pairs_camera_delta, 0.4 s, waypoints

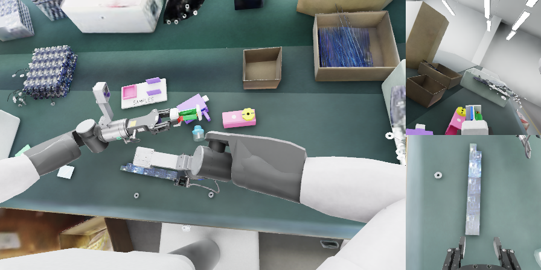R -72 106 704, -34 20 92, 20 -94 28, 44. L -85 -51 691, 97 -20 -13, 4 68 -73, 40. Camera 737, -18 -33 -92

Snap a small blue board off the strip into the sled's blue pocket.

R: position x=-5 y=+11 z=+3 rotation rx=-0.7 ry=-1.5 rz=+0.6 grip=-1 | L: position x=+1 y=+1 z=+1 rotation rx=+26.4 ry=-5.1 rz=-3.1 grip=-12
